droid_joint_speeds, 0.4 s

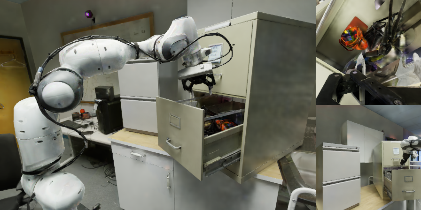R joints 4 2 -38 -82 10 108 -48, 569 -331 440, 44 -10 -89, -18 96 -20, 72. Camera -165 -553 590, 81 53 -24, 54 -84 -5

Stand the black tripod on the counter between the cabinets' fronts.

[0.00, 0.12, 0.02, -0.12, 0.07, 0.18, 0.67, 0.10]
